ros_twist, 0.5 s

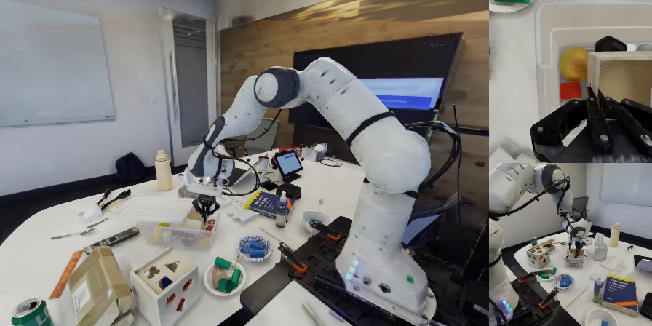R 613 130 88, -8 25 -96, 76 64 10, 6. Camera -94 563 658, 68 -65 -34, -68 -73 3

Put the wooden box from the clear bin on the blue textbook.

twist: {linear: {x: -0.021, y: -0.004, z: 0.074}, angular: {x: -0.54, y: 0.20, z: 0.01}}
gripper: {position: 0.000}
